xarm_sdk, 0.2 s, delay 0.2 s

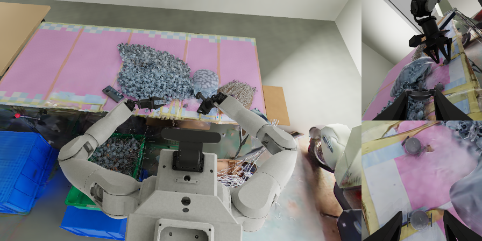R 698 -65 18, 21 53 -82, 91 -42 -4, 50. L 645 166 133, 27 -96 -6, -69 -14 -71, 31. Camera -165 14 1214, 54 3 -84, 9 -100 2
right.set_servo_cartesian([698.3, -65.3, 18.3, -177.3, -34.4, 63.6])
right.set_gripper_position(471)
left.set_servo_cartesian([644.8, 166.4, 132.6, -95.2, -44.4, -160.9])
left.set_gripper_position(290)

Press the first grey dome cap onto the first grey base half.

right.set_servo_cartesian([694.6, -65.8, 10.8, -176.9, -33.8, 63.6])
right.set_gripper_position(483)
left.set_gripper_position(0)
